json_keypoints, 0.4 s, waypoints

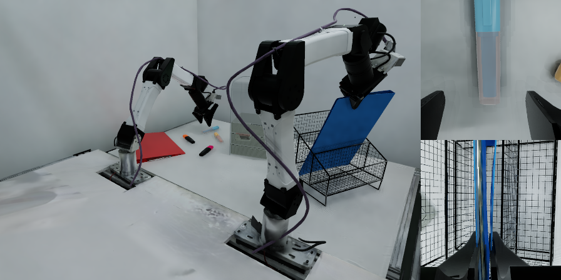R 350 -366 315, 75 -9 -65, -41 -84 -35, 6. L 543 373 60, 56 -9 -83, -16 -99 0, 62. Camera -548 -538 516, 72 58 -37, 63 -78 0
{"right": {"points": [260.3, -354.2, 393.2, 355.6, -354.7, 319.1, 345.0, -376.5, 310.2]}, "left": {"points": [476.3, 384.3, 159.0, 536.3, 332.8, 59.9, 549.5, 413.8, 59.8]}}

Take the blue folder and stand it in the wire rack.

{"right": {"points": [261.4, -351.7, 387.8, 356.0, -355.3, 313.4, 347.9, -372.2, 306.6]}, "left": {"points": [476.4, 384.3, 159.0, 536.5, 333.0, 59.9, 549.7, 413.7, 59.9]}}
